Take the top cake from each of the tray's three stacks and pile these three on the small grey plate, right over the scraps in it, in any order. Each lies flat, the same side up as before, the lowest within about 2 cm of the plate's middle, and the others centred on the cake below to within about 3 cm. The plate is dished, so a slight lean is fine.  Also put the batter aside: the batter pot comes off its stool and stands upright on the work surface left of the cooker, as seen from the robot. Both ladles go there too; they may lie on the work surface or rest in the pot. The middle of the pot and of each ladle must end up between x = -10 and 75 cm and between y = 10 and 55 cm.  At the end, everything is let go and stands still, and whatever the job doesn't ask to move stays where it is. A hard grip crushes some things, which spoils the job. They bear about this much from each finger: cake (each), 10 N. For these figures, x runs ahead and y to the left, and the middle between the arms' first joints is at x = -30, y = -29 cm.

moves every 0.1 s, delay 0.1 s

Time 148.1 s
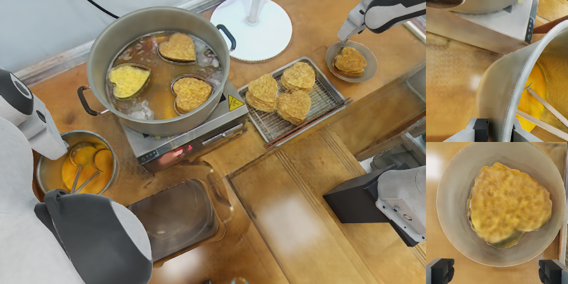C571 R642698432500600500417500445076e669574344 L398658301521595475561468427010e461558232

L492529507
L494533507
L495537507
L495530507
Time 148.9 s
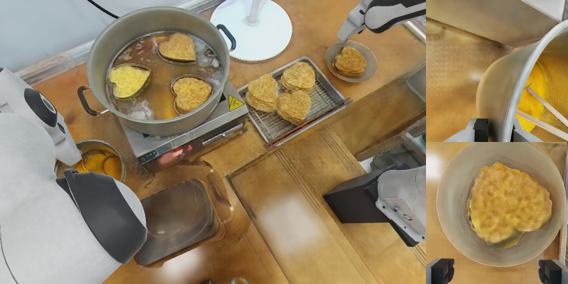C571 R642698432500600500417500445076e669574344 L397680302521594473560466428010e456569240

L495538505
L495531506
L495535505
L495537505
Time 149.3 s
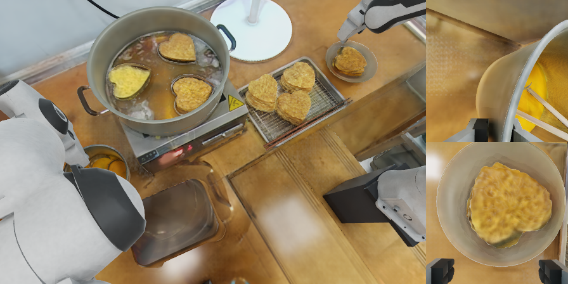C571 R642698432500600500417500445076e669574344 L398690302521594473560466428010e454575242

L495530506
L495528505
L495526505
L495521505
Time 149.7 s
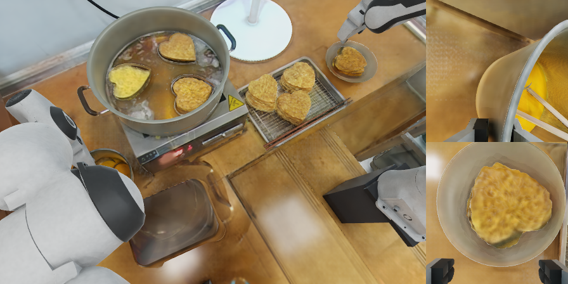C571 R642698432500600500417500445076e669574344 L397700302521594473560466428010e452580244

L495518505
L495515505
L496514505
L496509505
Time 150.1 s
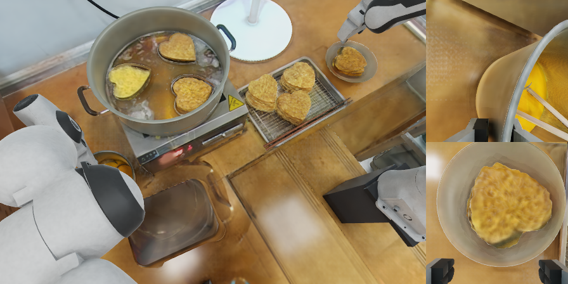C571 R642698432500600500417500445076e669574344 L397705302521594473560466428010e451584245

L496509505
L496509504
L497510504
L497513503
